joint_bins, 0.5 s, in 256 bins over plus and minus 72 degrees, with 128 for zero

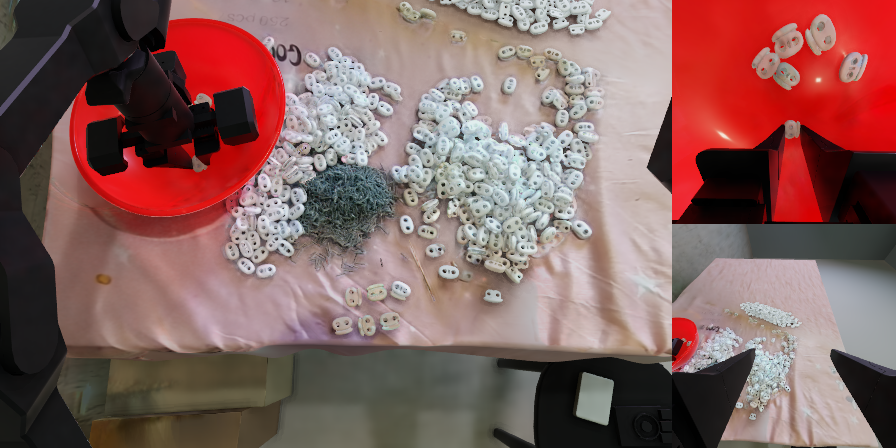R joints 1 69 75 -44 0 0, 352 -223 286, 78 1 -63, 2 -100 0, 86. L joints 1 130 104 -67 1 -12, 422 236 16, -6 -2 -100, 23 -97 0, 14. Camera 185 18 555, 27 7 -96, 2 -100 -7

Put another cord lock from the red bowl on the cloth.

128 128 128 128 128 128 255 128 126 137 117 128 128 20
